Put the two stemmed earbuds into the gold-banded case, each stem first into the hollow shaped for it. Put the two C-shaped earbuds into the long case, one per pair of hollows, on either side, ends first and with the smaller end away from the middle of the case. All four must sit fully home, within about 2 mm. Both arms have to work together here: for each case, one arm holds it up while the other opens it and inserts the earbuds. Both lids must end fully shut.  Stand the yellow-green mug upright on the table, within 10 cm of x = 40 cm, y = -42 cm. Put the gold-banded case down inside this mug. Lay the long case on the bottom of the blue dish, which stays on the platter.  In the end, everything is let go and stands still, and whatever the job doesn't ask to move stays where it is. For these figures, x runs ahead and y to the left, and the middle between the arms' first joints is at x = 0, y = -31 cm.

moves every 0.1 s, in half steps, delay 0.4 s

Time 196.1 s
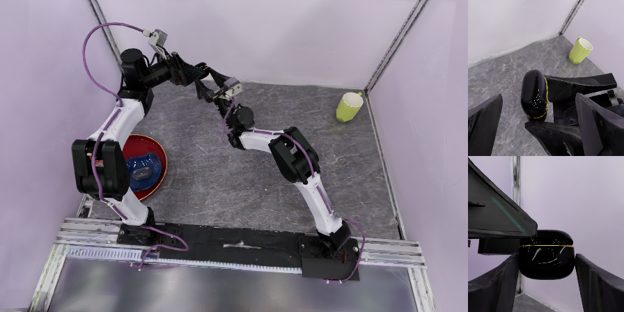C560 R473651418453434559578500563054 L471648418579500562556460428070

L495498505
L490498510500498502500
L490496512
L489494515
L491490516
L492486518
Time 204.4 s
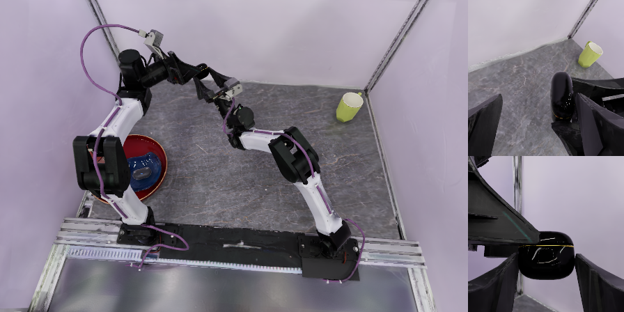C560 R473651418452434558577499563054 L467649422576499566560460431070

R499506506 L526492470496510499500
R499506504 L523490472496510499500
R497506503 L509480486
R495506503 L497476495506500499500
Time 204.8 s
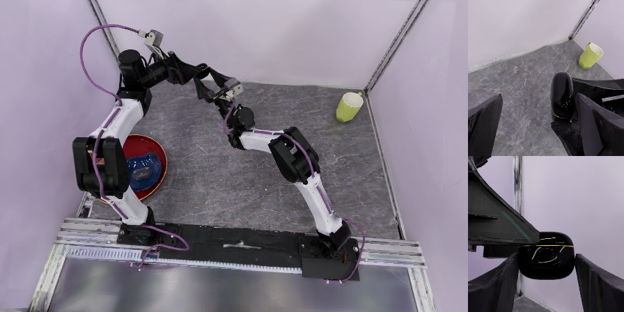C560 R473651418453433557577500563054 L467649422575499566560460431070

R495506503 L496480501506498499500
R495506503 L495484505506498499500
R496506501 L495488505
R496504501 L495490507
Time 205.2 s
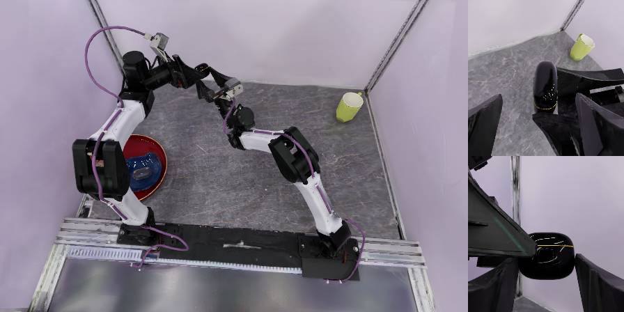C560 R474651418454433558578500563054 L471651418578502562557457430070

L497490505
L499490504
L501490504
L501494504
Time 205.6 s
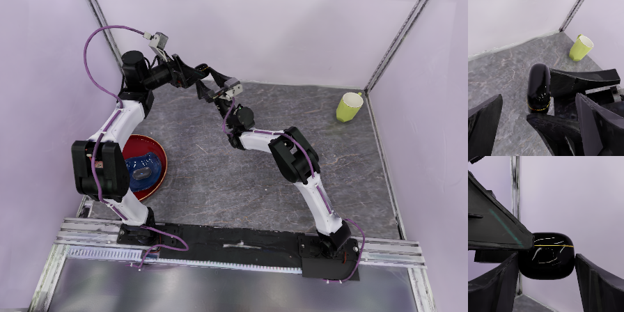C560 R474651418453434559578500563054 L471650417578502562557458429070

L499496504
L499496504
L499498504
hold
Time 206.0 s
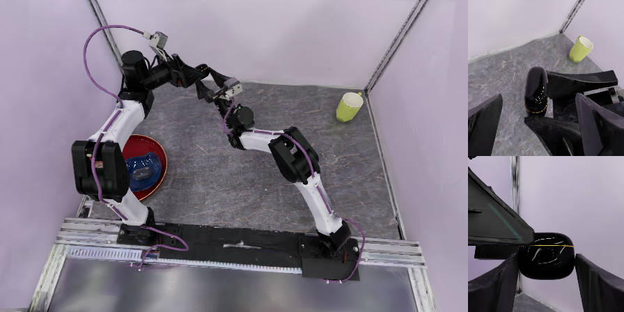C560 R473652419453435559578500563054 L471649417578501562557458429070

L498504502
L500506502
L500506502
L500506502
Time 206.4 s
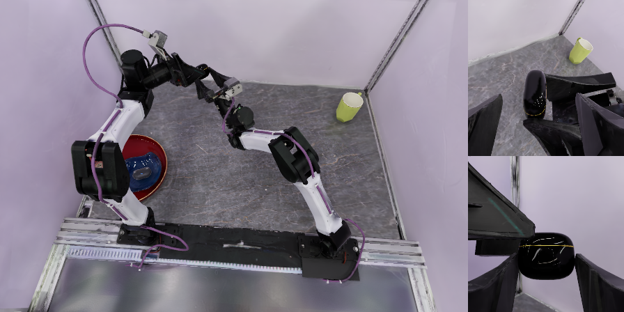C560 R473652419453435559578500563054 L471648418578500562557459428070

L498506502
L495510505498498500460
L492512508498498500460
L492512508498498500460
L492512508498498500468
L493510506498500500473
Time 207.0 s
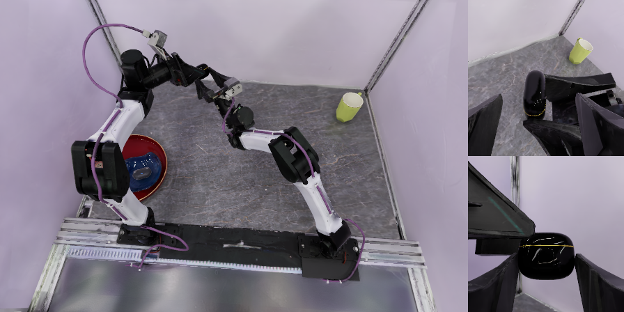C560 R473652419453435559578500563054 L471648418578500562557459428064

L497508503498500500478
L497508503498500500478
L497508503500500500478
L498508502
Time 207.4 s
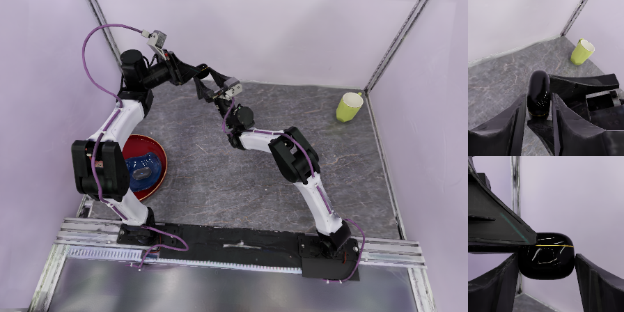C560 R473652419453434559578500563054 L471648418578500563557459429022

L498506500
L498506500
L498506500
L498506500
L498506500
L498506500
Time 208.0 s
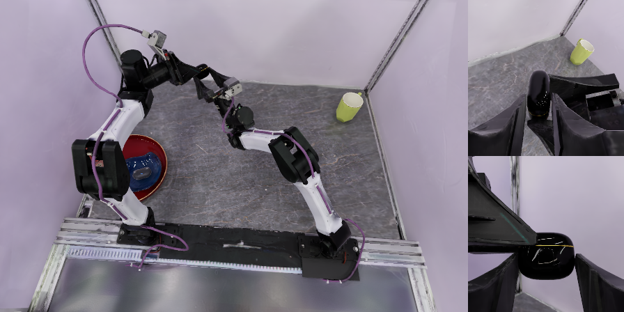C560 R473652419453435559578500562054 L470648419578499563557459429022

L498506500
L498506500
L498504500
L498506500
L498506500
L498504500
L498504500
L498506500
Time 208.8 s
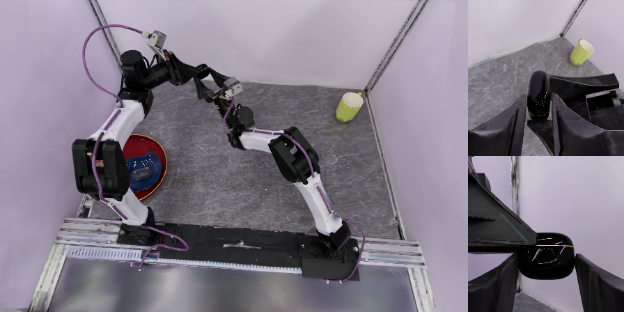C560 R473652419453435559578500562054 L470648419578499563557459429022

L498504500
L498504500
L498504500
L500504500
L500504500
L500504500
L500504498
L500504498
L500504498
L500504498
L500504498
L500504498
L500504500
R502498500500500500518 L500504500
R502498500500500500518 L500504498
R502498500500500500517 L500504498
R496504501 L504494499
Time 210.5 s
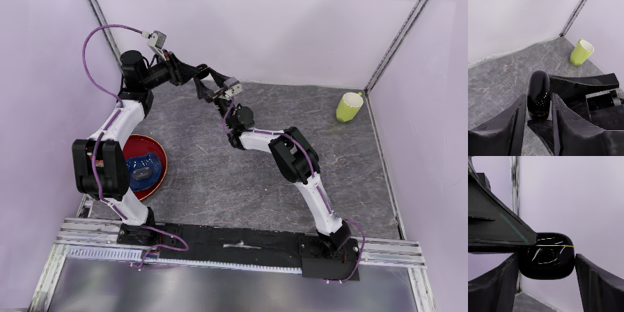C560 R473652419453435559578500562054 L470648419578499563557459428022

R496502501 L506494499
R498502500 L506494499
R496504501 L504494499
R503516487 L504494499
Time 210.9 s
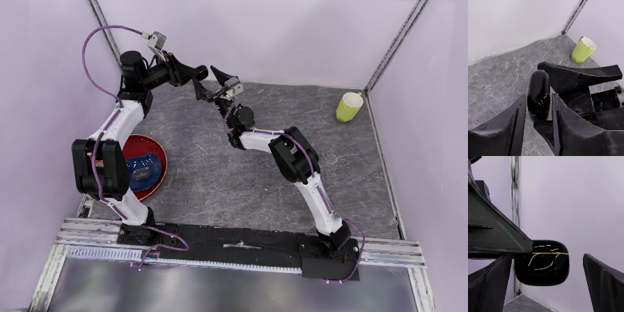C560 R474651419453434559578501562071 L470650419578500563557459429022

R509526474 L504494499
R510540473497500495500 L496492491500502498490
R506544482494500493500 L488484482502504498490
R501576496482502483500 L471476470504506499490
R497610503472502473500 L454466459506506499490
R515632530457508464500 L451452453510506498490
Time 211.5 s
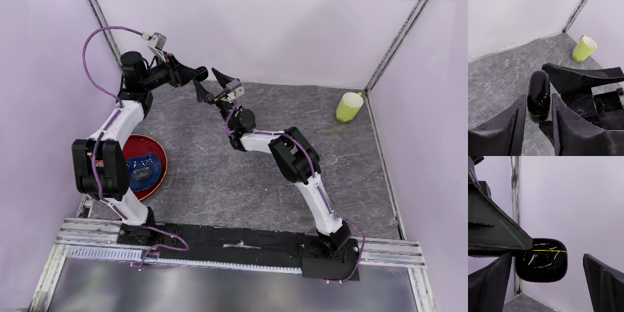C560 R475653417453434559578501562071 L470651419578502563558458430022

R531638557450516458500 L461444451512506499490
R557636584441522454500 L474448455512508499490
R589636605435530449500 L479458460510508500490
R621632615429536448500 L484468467510508500490
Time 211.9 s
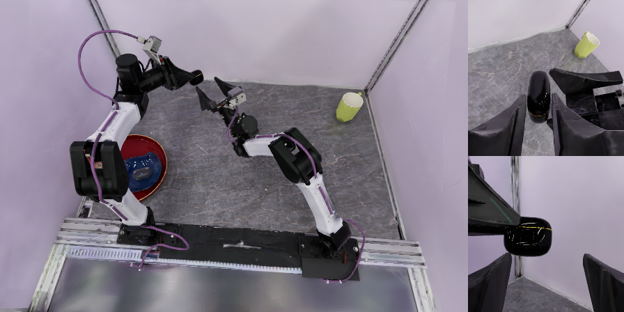C560 R477662415450440563578500562071 L464653417576504565559455433022

R639634613423538447500 L486472472510506500490
R652626596419536450500 L492472475510506500490
R657616582418534454500 L495468479510506500490
R668592563418534463500 L498466480510506500490
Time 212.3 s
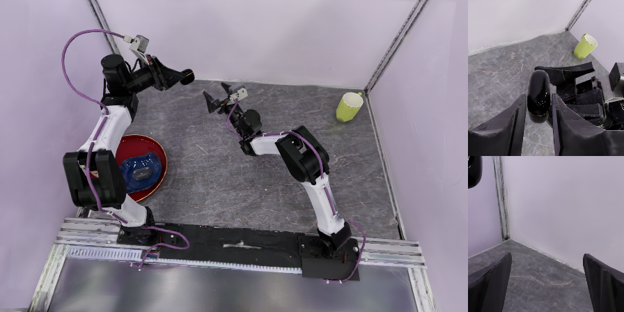C560 R484674424447463576582500557071 L458649413576503565560456433022

R674574546419532469500 L500466482510508500490
R681562524421532474500 L504468483510508500490
R684554507422532480500 L509468484510508500490
R684550488423532486500 L511468485510508500490
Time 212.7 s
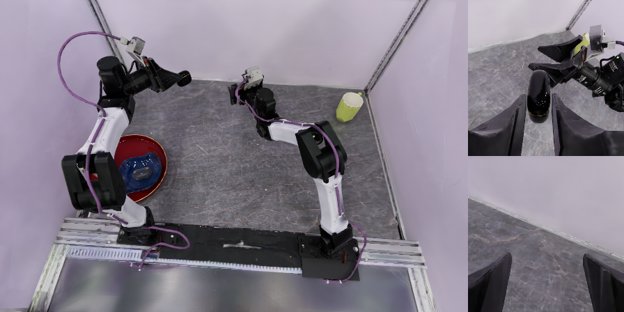C560 R506685440458498591591499542071 L456649412575503566560456433022

R682548472424530490500 L512468487512508499490
R681542458429532493500 L514468489512508499490
R680534450434532496500 L514468491512508499490
R676532443438532499500 L515470493513506501490
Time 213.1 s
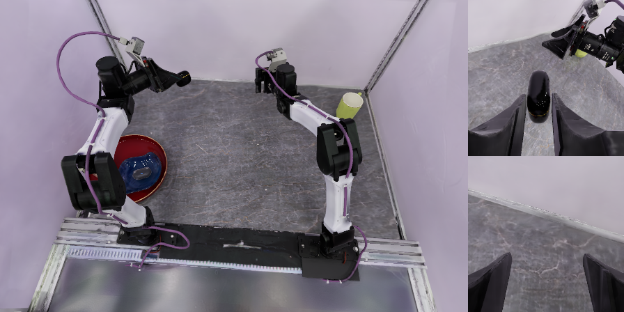C560 R534686449476527593597500525071 L456649411575503566560456433022

R673534439443532500500 L515470495513506501490
R671544438447534499500 L520472498512506499490
R669558438451534501500 L520472500510506500490
R655572443455532500500 L519472502510506500490
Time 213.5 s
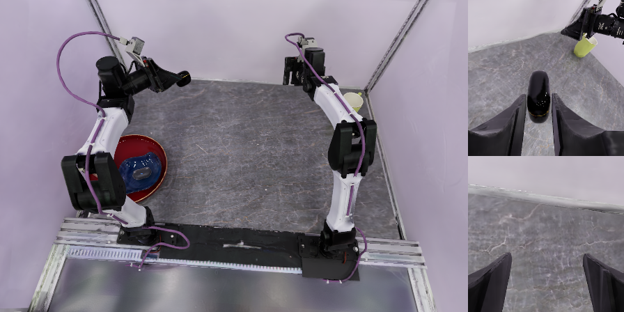C560 R559684449491546588600503509071 L456649411575503566560456433022

R645582450459530499500 L517474504510506500490
R621584463467526499500 L516474507510504500490
R603578475475522499500 L516474507510504500490
R565590478475514499500 L516472507512504499490
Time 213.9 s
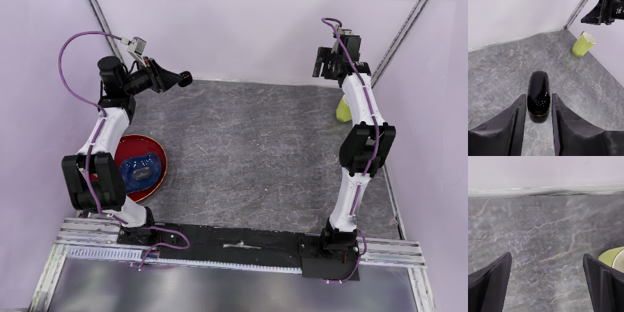C560 R590675444508556582599504488071 L457649411576503565559456432022

R534606478473508500500 L516470507512504499490
R513614477471504500500 L516470507512504499490
R505616476470502503500 L514470507512504499490
R506588480476502501500 L511468506512504499490
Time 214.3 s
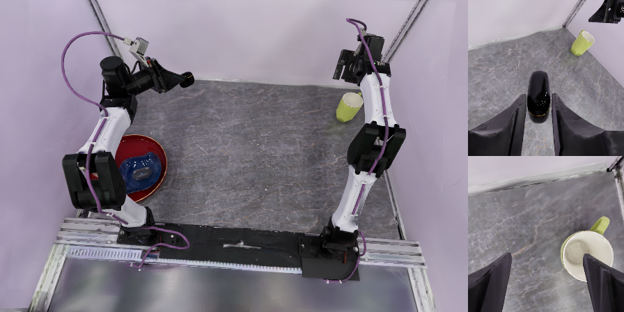C560 R608677440518561577597503475071 L459650411577504564558455432022

R508566488482502500500 L510466506514504499490
R508564488484502500500 L510464506514504499490
R508564488484502500500 L509464504515504501490
R508564488482502500500 L509464504515504501490
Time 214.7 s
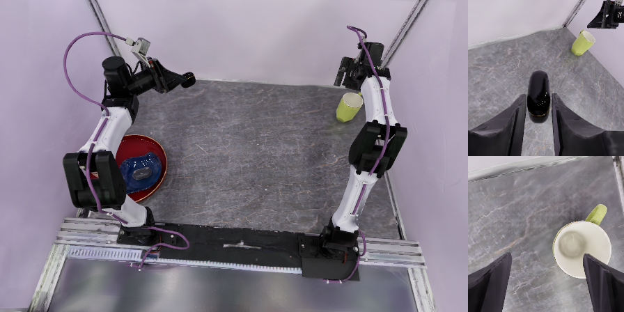C560 R610685438518566573596503473071 L459651412577504564559455433022

R508558488484502500500 L506470501512504499490
R508554488484502500500 L504482499508502500490
R508548488485502499500 L502494498
R506536489487502499500
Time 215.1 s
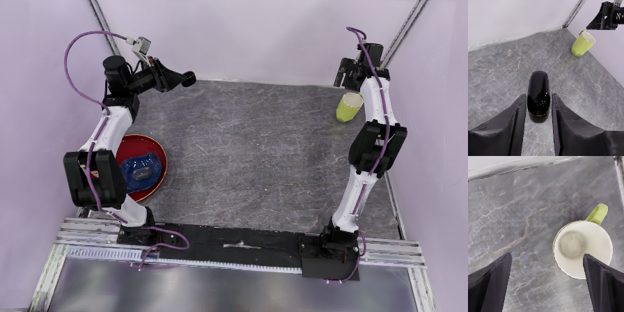C560 R610686438518566573596503473071 L460649412577503564558456432022

R504520489492502500500
R502506491 L502502498
R501498496
R501496496
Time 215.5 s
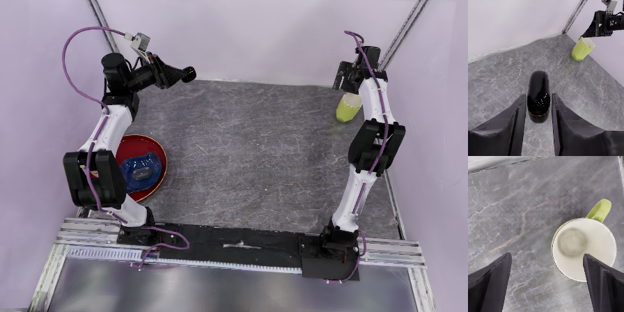C560 R611691437519569570596502472071 L460646413577500564558460429022

R502494498
R500494500
R500492500
R500494500
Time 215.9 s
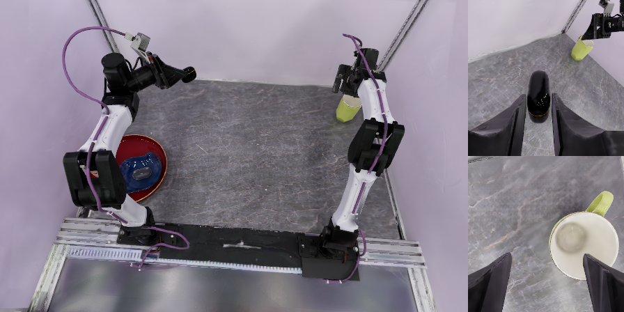C560 R611694436520571568596501472071 L460646413577500563558460429022

R500494500
R500494500
R500492500
R500490502
R500490502
R500490502
R500492500
R500492502
R503512505502500500464
R508530508502498500464
R508534508502498500474
R511536514
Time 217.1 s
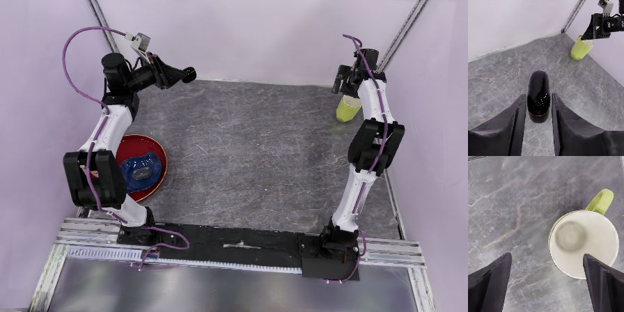C560 R611694436520572567596501471071 L461646413578500563558460429022

R511528522506498499500
R508528527506498499500
R505530523
R502540520
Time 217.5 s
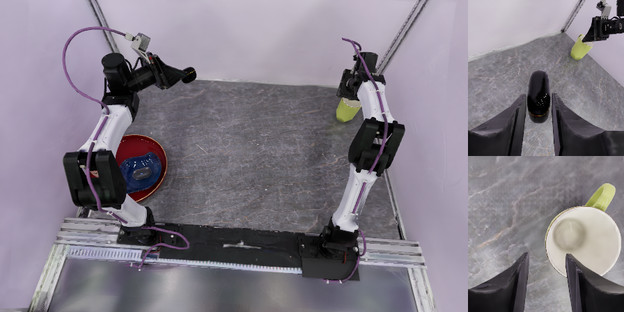C560 R612698435520573566596500471035 L461646413578500563558459429022

R501548516
R501554512
R498556511
R499554513
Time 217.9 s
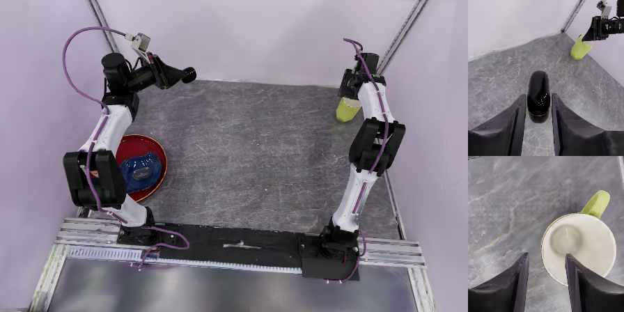C560 R614698437521571568596500471035 L461646413578500563558459429022

R499548515
R499542515
R499540513
R498538511
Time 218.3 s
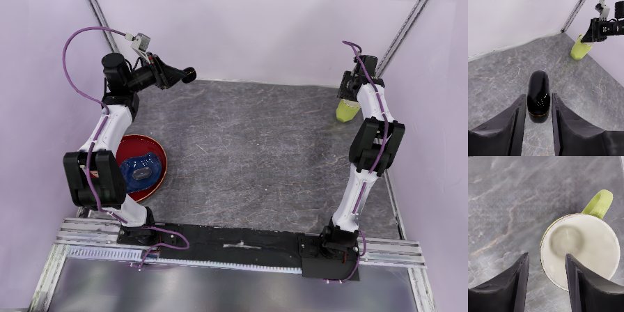C560 R614700437521571568596500471035 L461646413578500563558459429022

R498536511
R498536511
R498536511
R498532509
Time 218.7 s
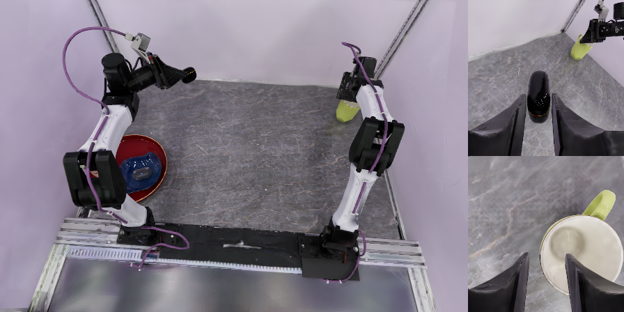C560 R614702437521570568596500471035 L461646413578500563558459429022

R497522505
R498506502
R498494502
R498492502
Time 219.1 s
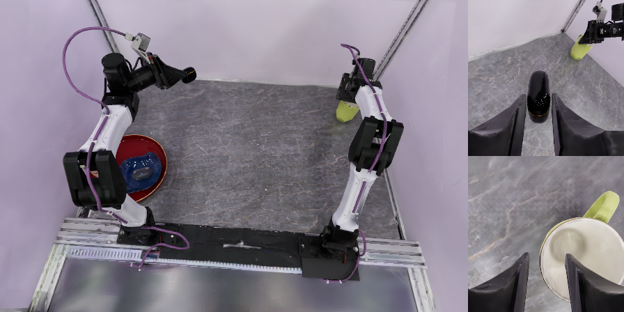C560 R614704438521570568596500471035 L461646413578500563558459429022

R498494500
R498494500
R500494500
R500494500
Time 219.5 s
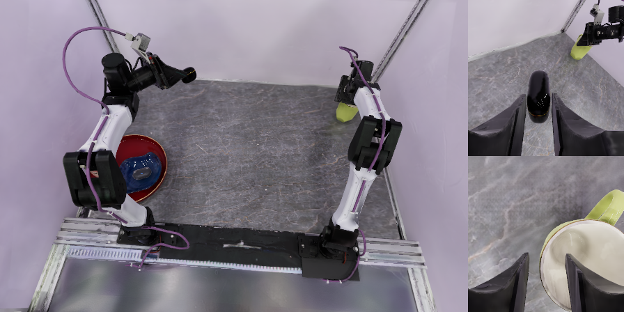C560 R614707438520571567596500471035 L461646413578500563558459429022

R500494498
R500494500
R500496498
R500496500
R500496500
R500496498
R500496500
R500496500
R500496500
R500496500
R500496500500500500466
R500496500500500500466
R500496500500500500479
R500498498500500500493
R500498498500500500493
R500498498500500500493
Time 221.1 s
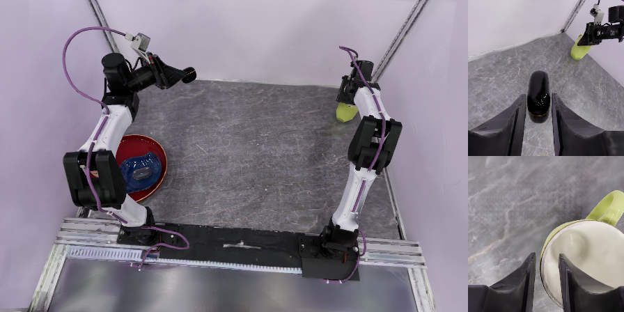C560 R614707438520571567596500471021 L461646413578500563558459429022

R475474497500498500493
R451448499500494500493
R421446495500490500493
R400444493502488502493
R400442502508488500493
R397442498510488500493
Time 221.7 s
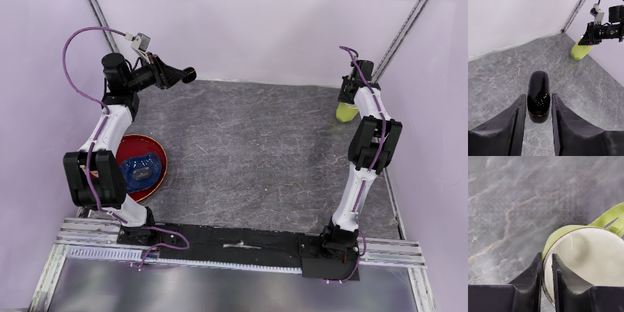C560 R614707438520571567596500472008 L461646413578500563558459429022

R405440496512490499493
R423438496514494499493
R421438495516494499493
R416438492518494498493
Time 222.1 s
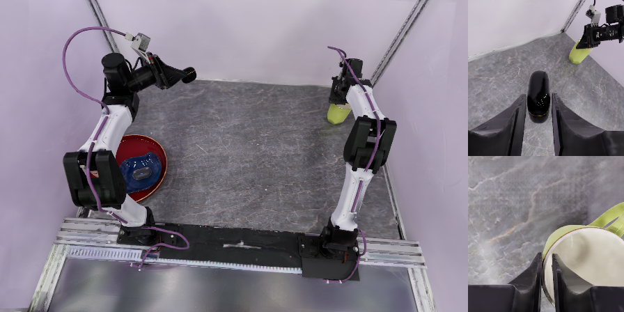C560 R602707436515576564598500478008 L461646413578500563558459429022

R425436494518494496493
R419436495520494498493
R418436498522494497493
R429440495520496498493
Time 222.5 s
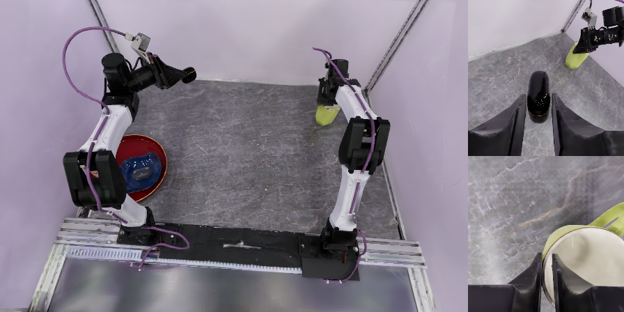C560 R589707433509577563599500485008 L461646413578500563558459429022

R427436494522496497493
R423434494524494499493
R431436493524496499493
R426434492524496499493
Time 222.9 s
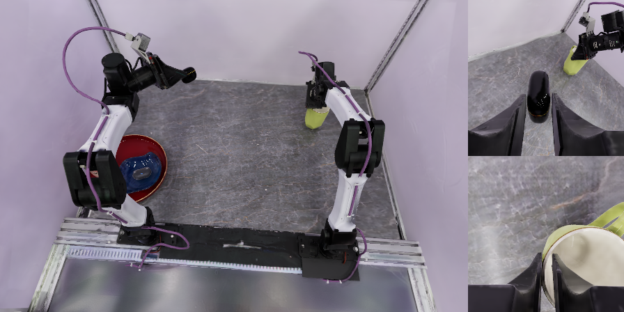C560 R576707429505579562600500491008 L461646413578500563558459429022

R425432492527496500493
R433434494527496500493
R430438487527496500493
R429440485527494500493
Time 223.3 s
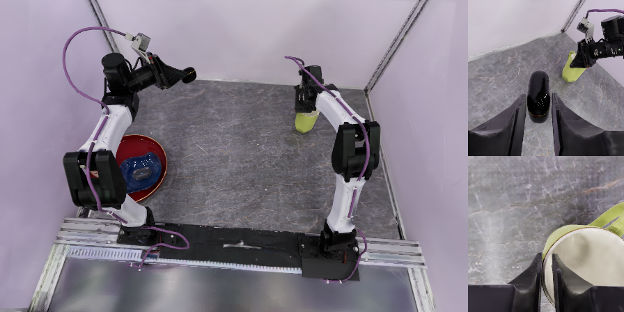C560 R564707423501579561600500497008 L461646413578500563558459429022

R436442487525496501493
R433442482525496503493
R430442479525496503493
R438444479525496503493
